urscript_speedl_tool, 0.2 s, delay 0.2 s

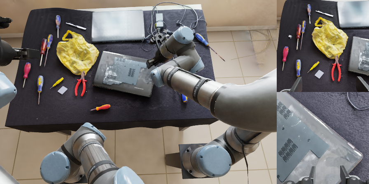R 75 880 486, -36 93 6, 83 29 47, 45. L -395 539 335, -2 89 46, 100 1 3, 88. Camera 953, 0 94 35, 100 0 0

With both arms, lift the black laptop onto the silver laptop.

speedl(in_tool([-0.069, 0.025, -0.051, 0.42, 0.16, 0.89]), a=5) # right
rq_move(125) # right
speedl(in_tool([0.000, 0.000, 0.000, 0.00, 0.00, 0.00]), a=5) # left
rq_move(0) # left
